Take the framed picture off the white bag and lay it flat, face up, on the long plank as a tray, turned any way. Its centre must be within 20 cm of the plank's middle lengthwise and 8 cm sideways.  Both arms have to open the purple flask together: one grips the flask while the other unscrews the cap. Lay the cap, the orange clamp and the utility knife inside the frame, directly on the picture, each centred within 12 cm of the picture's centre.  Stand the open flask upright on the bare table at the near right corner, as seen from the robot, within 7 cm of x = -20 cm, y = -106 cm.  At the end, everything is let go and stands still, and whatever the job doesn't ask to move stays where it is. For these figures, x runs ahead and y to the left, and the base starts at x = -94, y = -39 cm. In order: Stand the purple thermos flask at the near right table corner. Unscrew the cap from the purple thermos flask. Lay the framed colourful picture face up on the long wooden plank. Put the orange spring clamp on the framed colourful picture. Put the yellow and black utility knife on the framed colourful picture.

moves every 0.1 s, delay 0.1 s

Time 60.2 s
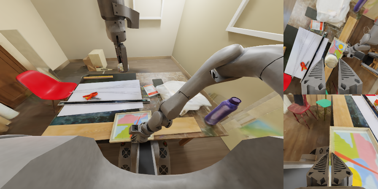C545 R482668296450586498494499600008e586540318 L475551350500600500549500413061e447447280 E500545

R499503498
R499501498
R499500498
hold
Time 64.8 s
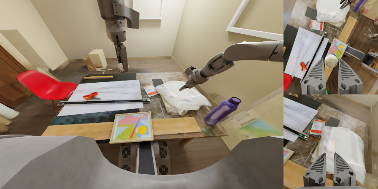C545 R588622384491589545589487544035e630522280 L475551350500600500549500413061e447447281 E500545

hold
L501504501e501501502
L503516503499502501490e504504508
L506533505498504501490e509509516
L510550506497505501490e513514524
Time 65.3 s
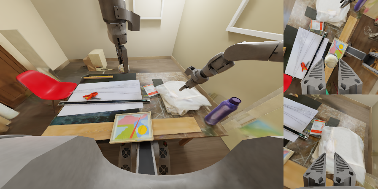C545 R588622384491589544589487544035e630522280 L477557352499600500546500411061e449449284 E500545

L514564505497507502490e517519529
L518576502497507501490e520524534
L522586498497507500490e522530536
L525592493497506499490e524535537
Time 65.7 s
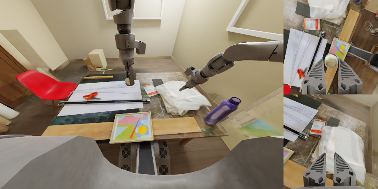C545 R588622383491589544589487544035e630522280 L483585355498600498538499408061e456458295 E500545

L527595486497504498490e525540536
L527595481498502498490e525543533
L526593476499500499490e525545529
L523588472500499499490e524546525
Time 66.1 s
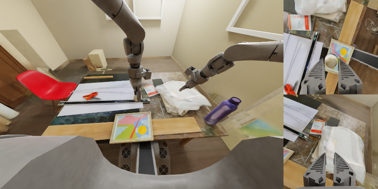C545 R588622383491589544589487544035e630522280 L494622350501600497536497407061e466473308 E500545

L518580469500498499490e522544520
L514570470500496500490e520542515
L510559471501496501490e518538511
L506548475501496501490e514531507
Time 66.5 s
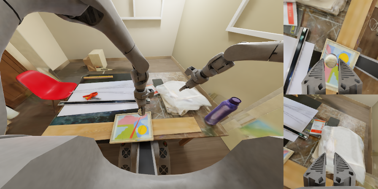C545 R588622384491589544589487544035e630522280 L500650340501600500541499409061e473488314 E500545

L502535480501497501490e511523505
L501520487e506514502
L501508493e503506501
L500503498
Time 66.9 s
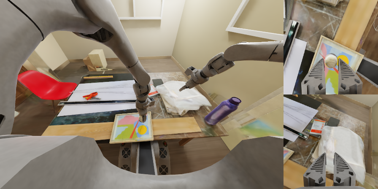C545 R588622384491589544589487544035e630522280 L501659335500600501543500410061e477496316 E500545

hold
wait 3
L500504499
L500507499
L500508499
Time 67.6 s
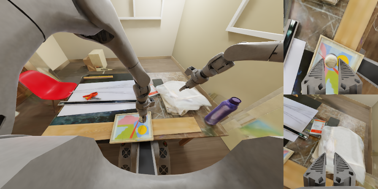C545 R588622384491589544589487544035e630522280 L500661334500600500543500410061e476497317 E500545

L501508499e491511507
L501507499500499500490e489511508
L498507498
L499505499
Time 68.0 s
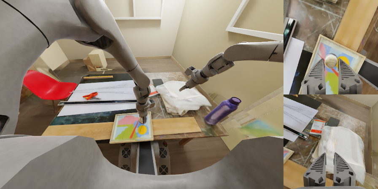C545 R588622384491589544589487544035e630522280 L501664334500600500545500411061e475500318 E500545

L500504500
L499504500
L499505500e493508504
L499505500e492508505
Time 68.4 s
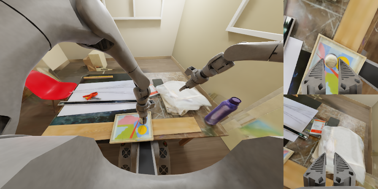C545 R588622384491589544589487544035e630522280 L501666334500600501545500410061e474502319 E500545

L499505499
L499505499
L500505500
L500505500
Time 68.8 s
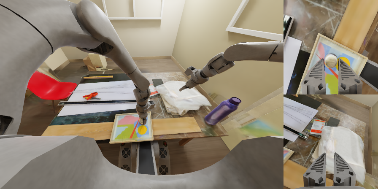C545 R588622384491589544589487544035e630522280 L501667333500600500545500411061e473504320 E500545

L499504500
L499504500
L500503501e495505503
L500501502e495504502
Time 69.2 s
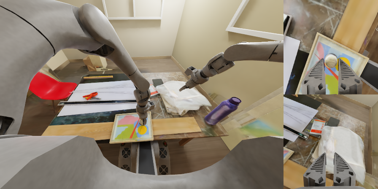C545 R588622384491589544589487544035e630522280 L502669333500600501545500411061e473506320 E500545

hold
hold
hold
L499500501500501501518
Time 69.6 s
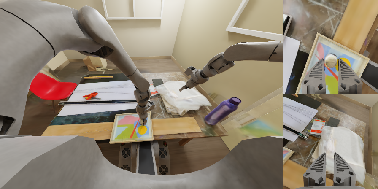C545 R588622384491589544589487544035e630522280 L501669333500600500545500411061e472506321 E500545

L500500500500500501518
L500500499500500500517
hold
hold
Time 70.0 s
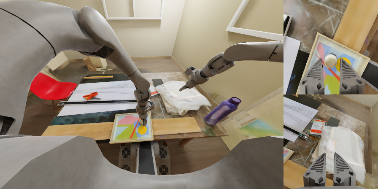C545 R588622384491589544589487544035e630522280 L501669333500600500544500410077e472506321 E500545

hold
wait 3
L500489501
L500477500
L500471500
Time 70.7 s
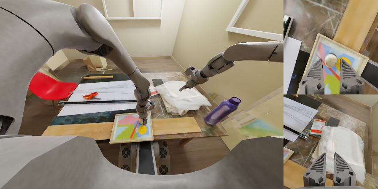C545 R588622384491589544589487544035e630522280 L502665333500600501544500410077e471503320 E500545

L498471500
L499483500
L499494499
L499499497
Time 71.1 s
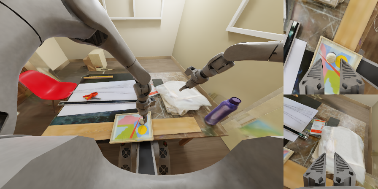C545 R588622384491589544589487544035e630522280 L501658334500600501544501410077e470497319 E500545

L499499497
L499499497
L499500497
L500500497
L500500498
hold
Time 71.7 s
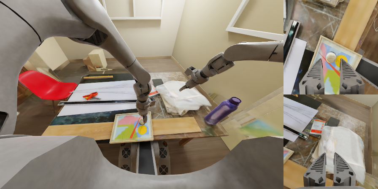C545 R588622384491589544589487544035e630522280 L501658334500600501545501410077e469497319 E500545

L498499504500499500500e497500501
L492496518500495499500e490499503
L482492537502490498500e479498505
L466488556504486498500e467498506
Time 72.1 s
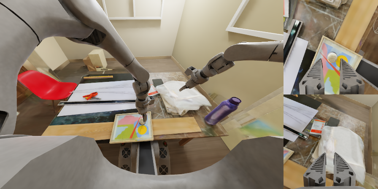C545 R588622384491589544589487544035e630522280 L499656340501600501551500414077e464496320 E500545

L451484568504482497500e456497506
L433481574505477496500e448498504
L414479574505473497500e441499500
L397478567504471497500e436501495
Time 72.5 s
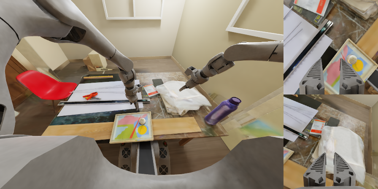C545 R588622384491589544589487544035e630522280 L475649367505600507574501433077e446496321 E500545

L380480553504469496500e433504489
L367484534503468496500e432506483
L362487515502468497500e434509477
L361493494501467497500e438512472
